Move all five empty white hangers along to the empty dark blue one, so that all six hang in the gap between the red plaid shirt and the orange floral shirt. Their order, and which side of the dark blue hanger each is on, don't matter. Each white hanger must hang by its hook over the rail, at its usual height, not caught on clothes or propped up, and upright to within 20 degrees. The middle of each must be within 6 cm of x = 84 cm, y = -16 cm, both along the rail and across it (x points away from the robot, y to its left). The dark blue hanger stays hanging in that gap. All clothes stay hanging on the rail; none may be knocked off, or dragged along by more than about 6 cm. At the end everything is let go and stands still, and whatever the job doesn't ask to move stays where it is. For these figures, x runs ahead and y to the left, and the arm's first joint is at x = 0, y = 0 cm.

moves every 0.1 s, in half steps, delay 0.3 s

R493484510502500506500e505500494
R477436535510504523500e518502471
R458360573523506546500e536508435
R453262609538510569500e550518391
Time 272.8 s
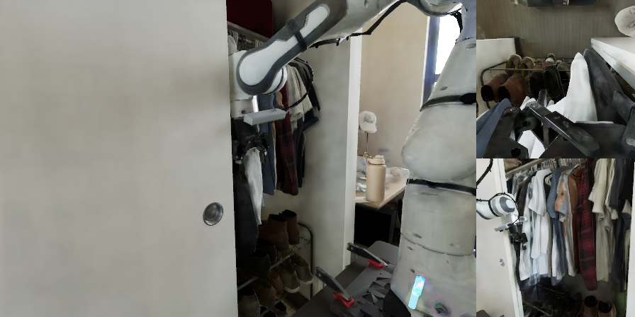C507 R512529408512599511419516443085e602429339

R473292584533506556500e542518400
R494230588549506561500e539532367
R510168585571506569500e522552342
R515236562557504552500e510544371
R546190543573508549500e491564353
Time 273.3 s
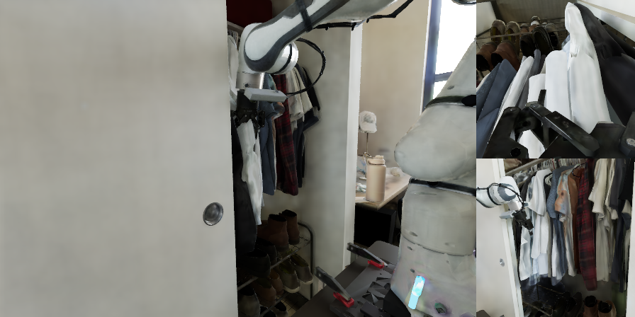C507 R504502423483595526414499449085e606431329

R536292518553506530500e485550395
R552240503571510533500e461566381
R564208478584512534500e441584374
R554270476568510523500e444568402
R558280448568514516500e433578403
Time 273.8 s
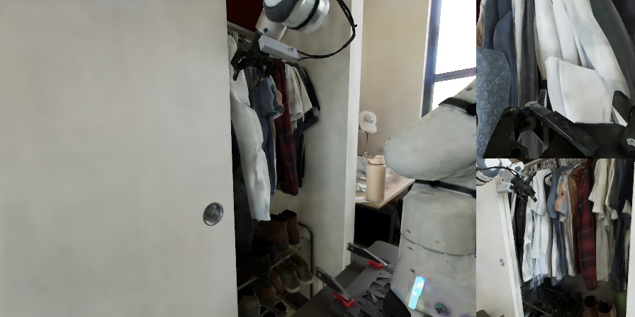C507 R507449435456566561414488450085e608439307

R547314436563514510500e431574420
R537350446553512507500e436562440
R523410465534508502500e452542461
R513458485519506498500
R504482499510502497500
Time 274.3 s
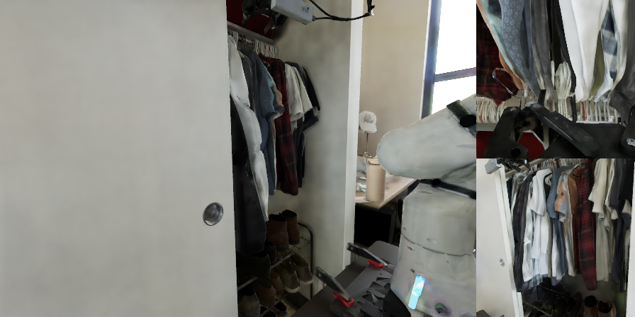C507 R516405428452525584412494452085e600450291

R502490506506502498500
R501494504
R501494504
R500494503
R500496500
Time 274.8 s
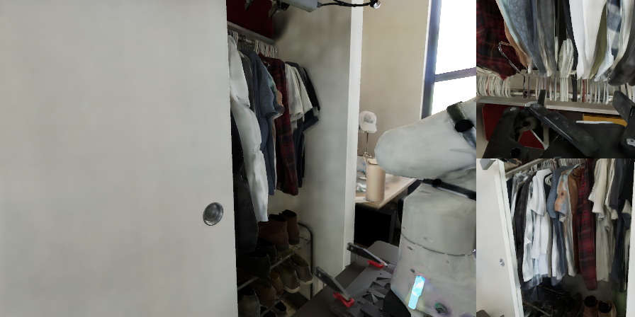C507 R518398424455516588411498454085e596455287

R500496497
R499496496
R499496496
hold
hold
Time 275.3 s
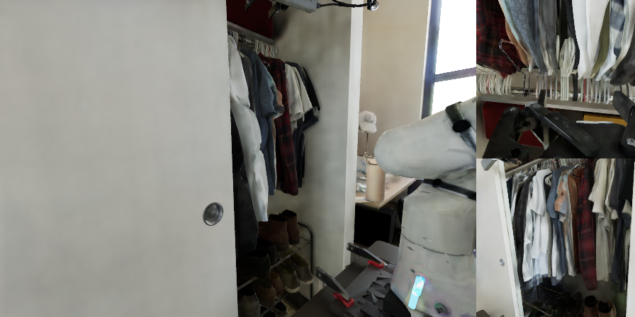C507 R518397425455515588411500455085e595455287

hold
hold
R493506518493500498460
R488508534489500496460
R477514565481500492460
R468516593476498488460
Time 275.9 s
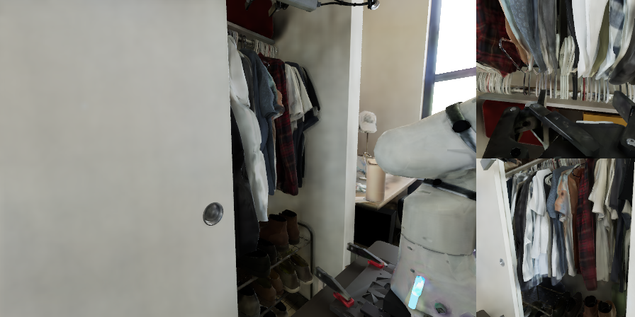C507 R518397425455515588411500455083e594455287

R458518619469498486460
R453518635467498483465
R451516643465498481474
R448512646464498482484
R451508633465498484493
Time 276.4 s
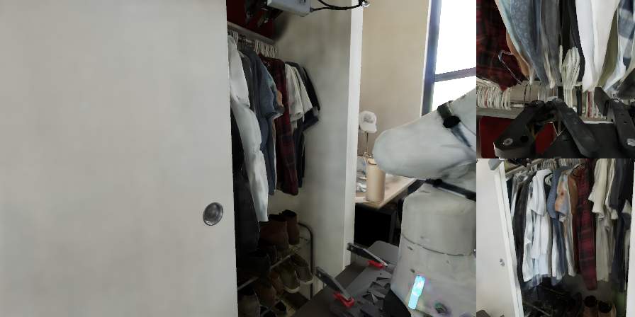C507 R515401436458528586410500456038e590449295

R454504624467498487500
R462500598474500492500
R467496576479500496500
R477492545486500498500
R486492521490502500500
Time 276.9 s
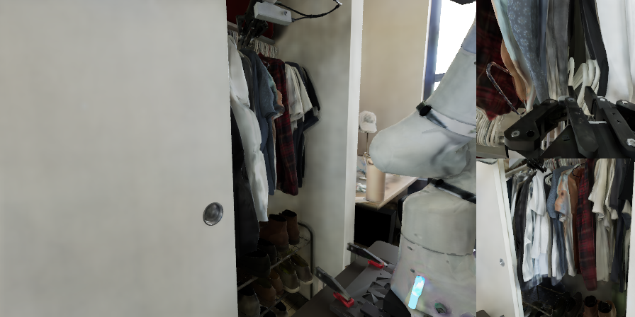C507 R508406459462549578410502456017e583437319

R491492505493502500500
R494496499
R496500498
hold
R498504501
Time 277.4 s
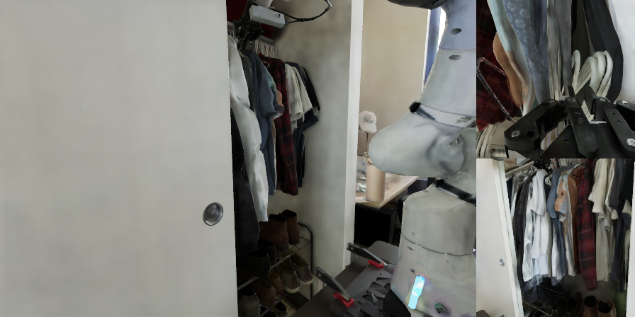C507 R505406467461555574411500454017e583433332

hold
hold
R495506506
R491512512
R488518517
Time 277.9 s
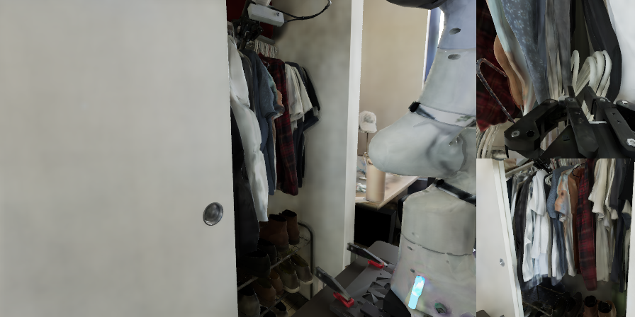C507 R505406467463556574410500456017e584433333

R486518521
R487516523
R488514524
R490514526
R490514526506502501500
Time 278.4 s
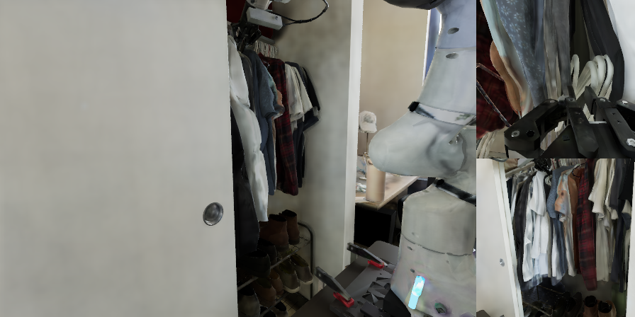C507 R504409469463558573410499455017e584432335

R490516526506502501500
R491518525506502501500
R491518525
R492520526
R495516519
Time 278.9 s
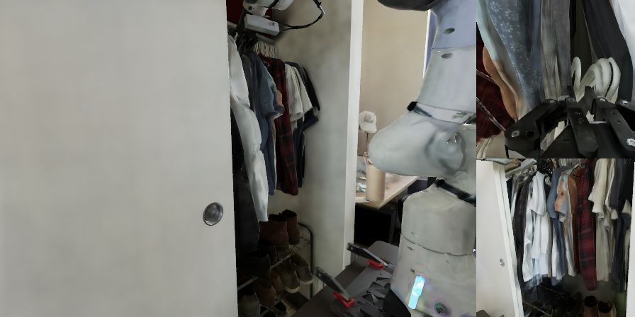C507 R502412472463558573410499455017e584432338

R497512515
R500508510
R500506507
R502506506
R501506504
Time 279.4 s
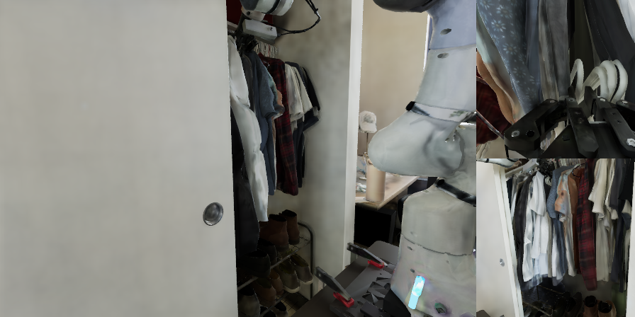C507 R500414475463558573411499455017e584432341

R502506503
R504506502
R504502499
R505500496
R503500498
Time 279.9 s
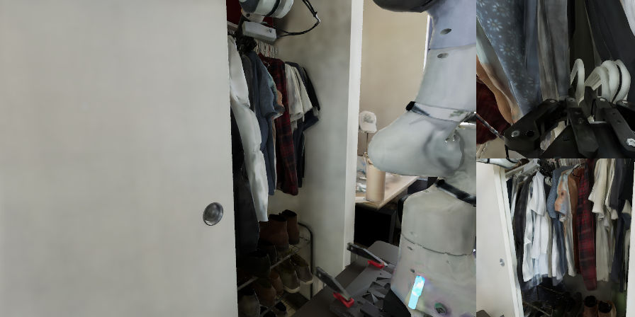C507 R500414476462556573411499455017e584432341

R502498496
R502500499
hold
R500500500498498501484
R500500500498498501483
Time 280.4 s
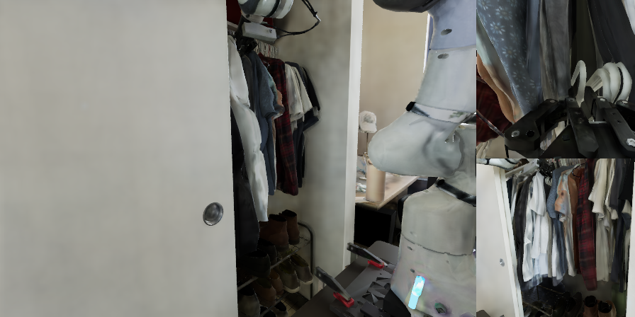C507 R500414476464556575410501456017e583432339

R498500501498498501487
R497500500498498501494
R497500500498498501495
R500500500498498501495
R500500500
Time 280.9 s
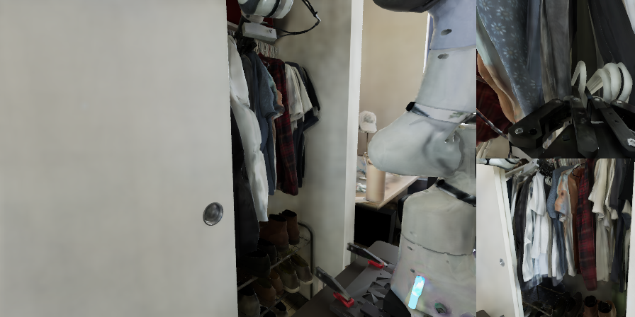C507 R501415476464556575410501457005e583432339

hold
hold
hold
R494496502503498500495
R494492505504498502495
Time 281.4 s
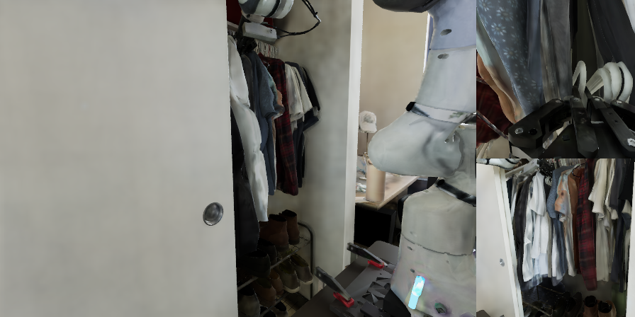C507 R501414476464556575410499457005e583432339

R490486510507498502495
R489484511508498504495
R487482513511498504495
R485482514511498504495
R489486506508498501495
R493488498506500501495
R498488491
R502488483
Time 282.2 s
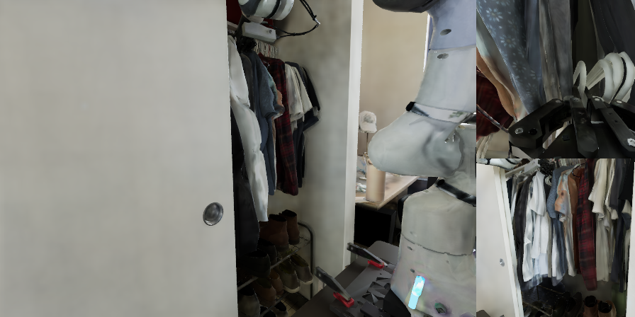C507 R500412477462552576410499456005e583432340

R506488475
R511488469
R513492465
R516494462
R518496461
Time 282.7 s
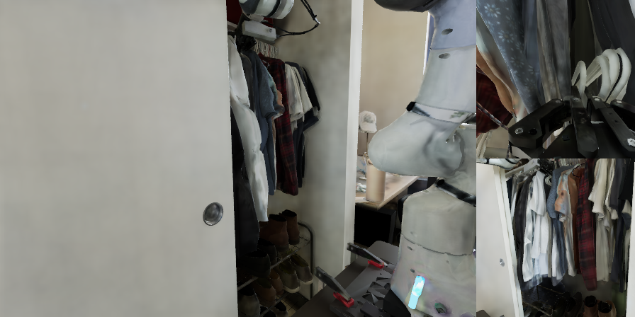C507 R500410476461551577411498455005e584432339

R521498459
R521498459
R521498456
R517502467
R513504477
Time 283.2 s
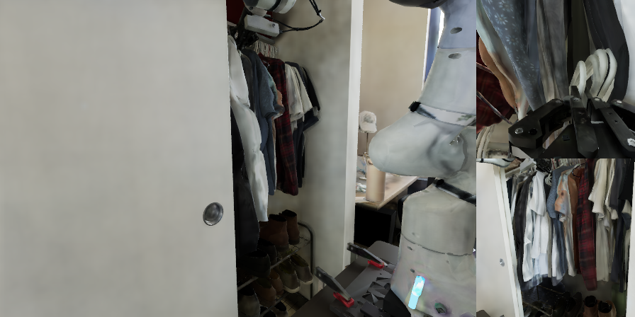C507 R502408471460550577411498455005e584433333

R509508485
R507508490
R507508492
R504506492
R504504492
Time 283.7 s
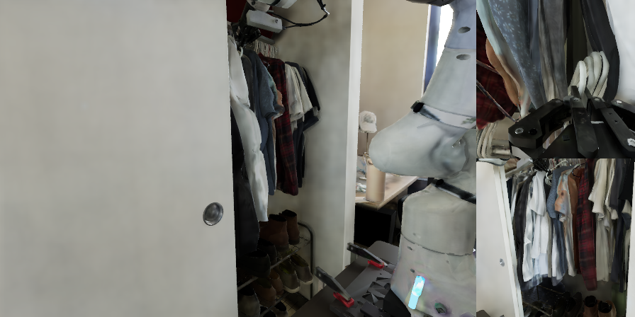C507 R503407467461549578410499455005e584433329

R502502493
R502502496
hold
hold
hold
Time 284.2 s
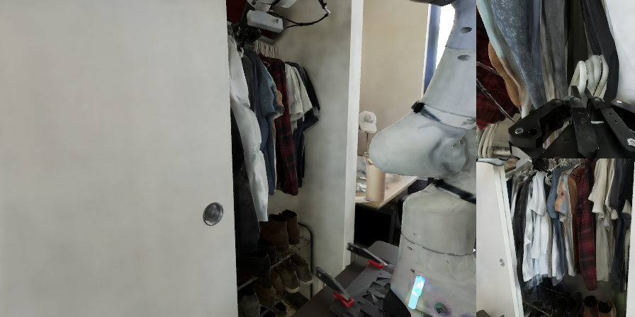C507 R504408466462550578410499456005e584434328

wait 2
R507496482503498500495
R516494465
R533488432505500504495
R545486405508502504495
R558486379510502503495
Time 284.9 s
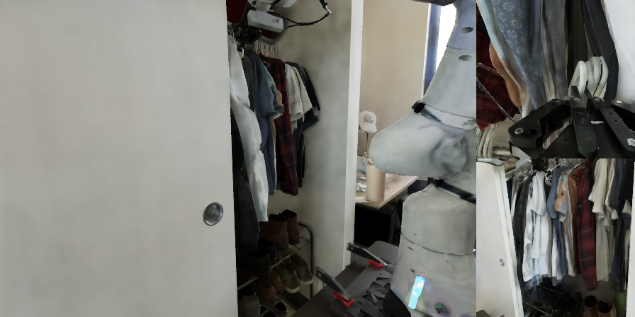C507 R504408465461550577410500455005e584434326

R569490364510504503495
R575492359510504503495
R578496359510504503495
R578498362511504501495
R575500364510504503495
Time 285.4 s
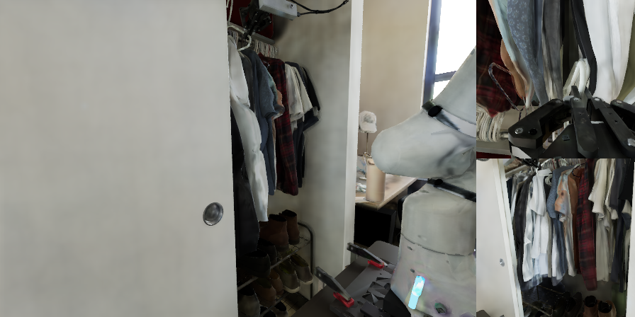C507 R512403448458546579411499454005e589439311

R574500367510504503495
R573498368510504503495
R583498378510504503495
R593496388510502503495
R612498432508500501495
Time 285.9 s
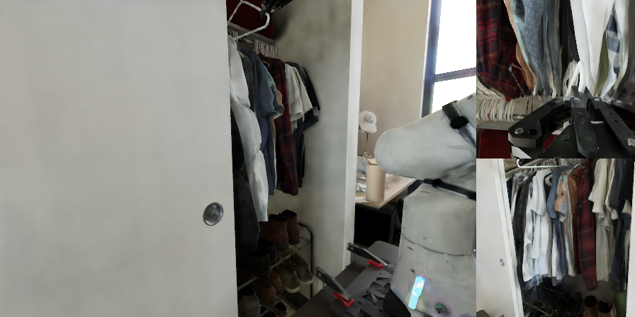C507 R525399421458540581411499454005e597452290

R628500472506498501495
R631506526
R628508561500496497495
R621510581499496496495
R615506591501496494495
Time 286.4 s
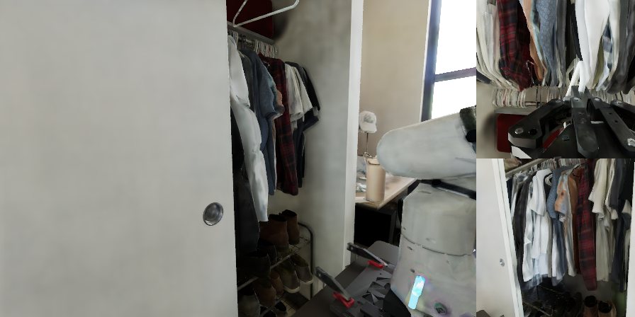C507 R545396404456533583412499453005e606465278

R608500598501496494495
R605494606501496494495
R579494616500498493495
R555494624500498493495
R518492625498500491495
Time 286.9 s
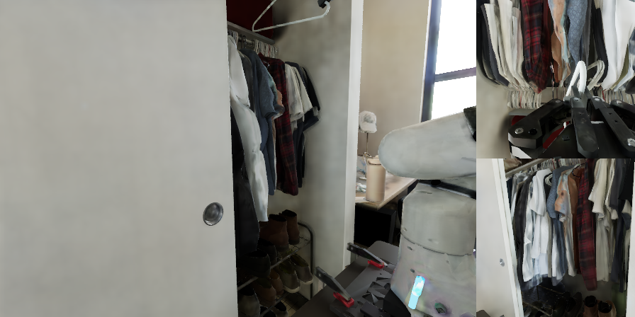C507 R571398415452534581414497449005e615463281

R494490626498502491495
R476486610498504491495
R469484594498504491495
R476482567501504492495
R483478543502504493495
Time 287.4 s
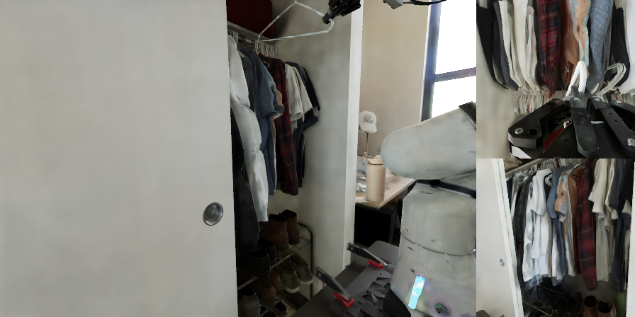C507 R580401433449536578415497447005e620454289

R488478527504504495495
R491478517504504495495
R492480516504504495495
R492482516504504495495
R492486516502504496495
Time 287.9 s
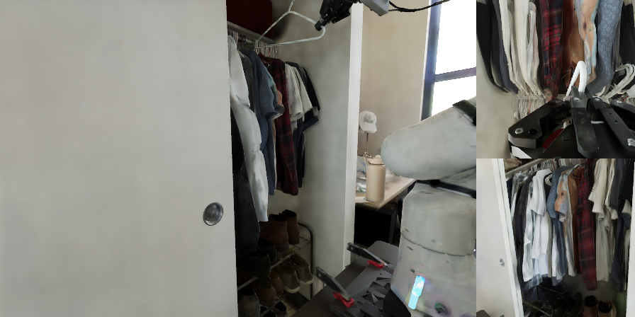C507 R577401442450538578415497447005e619448295

R494492515
R496496511
R499498506
hold
R502500496
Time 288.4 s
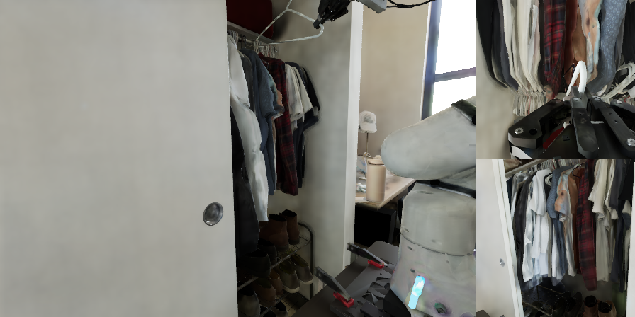C507 R576399443452538579415501448005e618447297

R501500494
R501502494
R501502494
R502502496
R502502496
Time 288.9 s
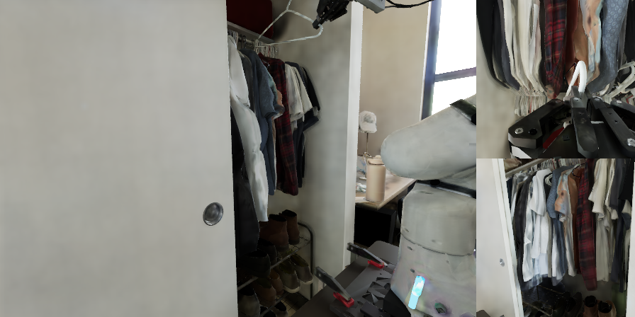C507 R576399444452538579414500448005e618446298

R502504496
R490506513
R480510530
R467514553498500497495
R459516572
R453516584
R453510589496500498495
R453506589
R454502588496500498495
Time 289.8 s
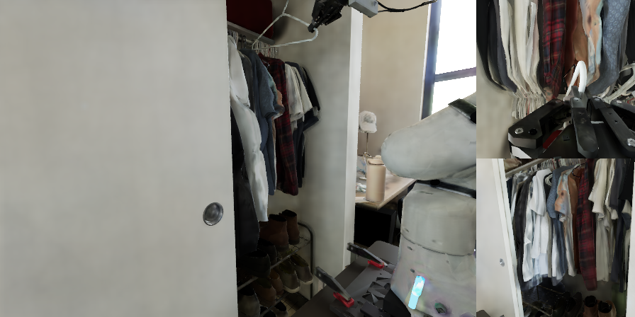C507 R572401449452539579415500448005e617444301

R453500587
R455500585497500500495
R454500588496500498495
R454502591
R450502596496502498495
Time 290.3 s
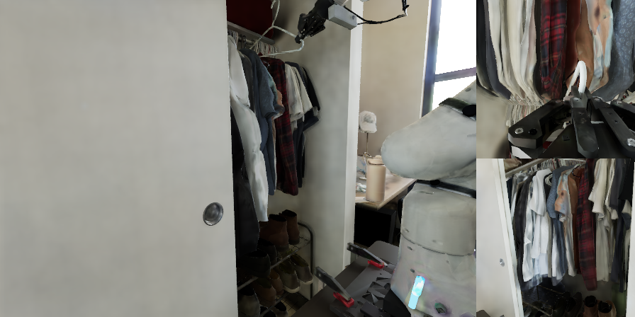C507 R564404462453542578415500448005e614437311

R450502602494502499495
R448502606493502498495
R450502609495502496495
R453502609495502496495
R454502611495502496495
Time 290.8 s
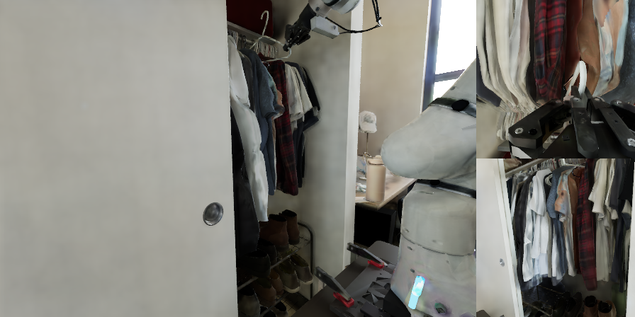C507 R554406476453545576415500447005e610432324

R463500596
R472498585
R479498571
R483498563
R486498557
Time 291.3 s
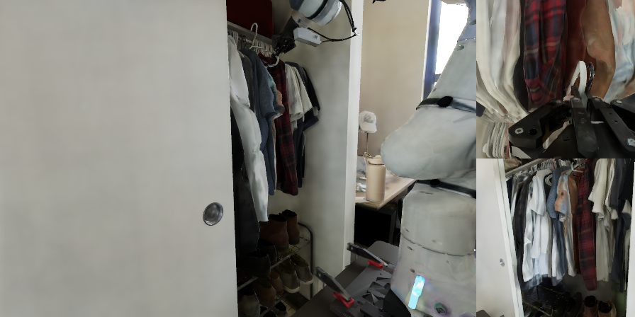C507 R544408491454548574415500447005e605429340

R487500553
R489502551
R492504549
R493506546
R493506546
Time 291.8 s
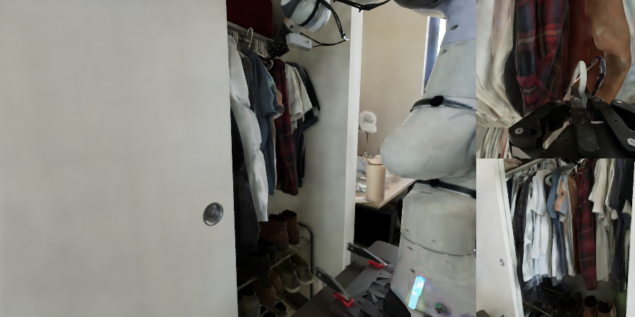C507 R540409499454549574415500447005e602429349

R493506543
R493508543
R500504536
R505502529
R507498522
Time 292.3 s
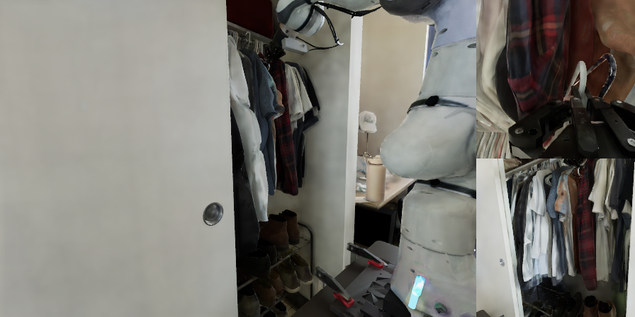C507 R537411505454549574415500447005e600430354

R509496518
R509498515
R508500514
R504500512
R500500507
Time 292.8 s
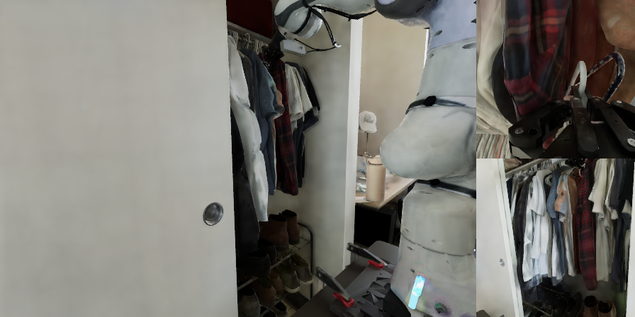C507 R536411507454549574415500447005e600430357

hold
hold
hold
hold
hold
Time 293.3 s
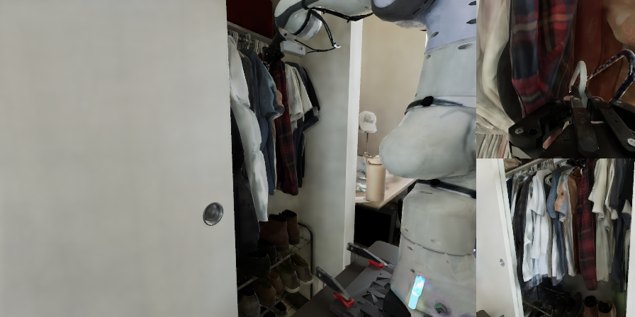C507 R537411509454548575415500448005e599430358

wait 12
R500506490496500498495
R499510486495500496495
R497514480492500496495
R495516474492500496495
R492514470492500496495
R491512469492500496495
R490514467492500496495
R488514469492502496495
